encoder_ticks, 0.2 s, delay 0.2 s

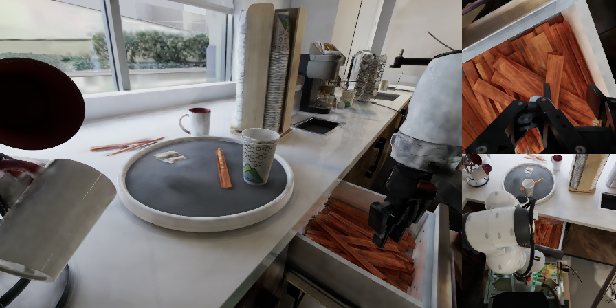R joints -11 -18 15 -174 13 158 32, 300 4 188, 1 1 -100, 66 75 2, 45. Camera 430 458 515, 41 -81 -41, -88 -46 4
1928,1843,2216,63,2198,3849,2412,45

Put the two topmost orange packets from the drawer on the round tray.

1868,1998,2242,79,2120,3979,2459,45
